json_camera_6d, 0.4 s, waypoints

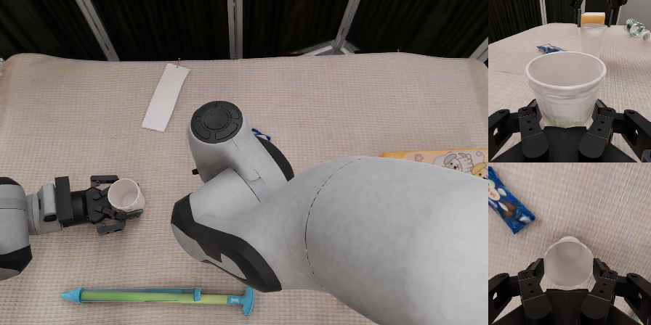R -36 64 775, 0 36 93, 27 90 -35, 61. L -254 86 841, 91 -11 41, 27 90 -35, 55. Camera 852, 0 -36 -93
{"right": {"position": [-0.036, 0.064, 0.775], "rotation": [0.962, -0.255, 0.098, 0.274, 0.897, -0.347], "gripper": 0.061}, "left": {"position": [-0.254, 0.086, 0.841], "rotation": [0.331, -0.422, -0.844, 0.266, 0.900, -0.346], "gripper": 0.055}}

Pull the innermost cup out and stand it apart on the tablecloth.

{"right": {"position": [-0.031, 0.068, 0.788], "rotation": [0.963, -0.252, 0.097, 0.270, 0.899, -0.346], "gripper": 0.062}, "left": {"position": [-0.254, 0.086, 0.841], "rotation": [0.331, -0.422, -0.844, 0.266, 0.900, -0.346], "gripper": 0.055}}
